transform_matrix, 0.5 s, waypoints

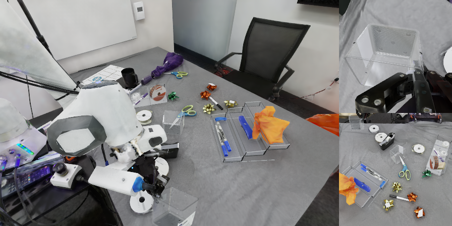R 322 -533 125, 4 -40 -92, -46 81 -37, 3. Camera 263 -724 617, 40 62 -67, 81 -58 -6
matrix: -0.889 -0.456 0.039 0.322 -0.432 0.809 -0.399 -0.533 0.151 -0.372 -0.916 0.125; gripper: 0.003

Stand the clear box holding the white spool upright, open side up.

matrix: -0.890 -0.122 0.439 0.369 -0.207 0.966 -0.152 -0.531 -0.406 -0.226 -0.886 0.110; gripper: 0.000
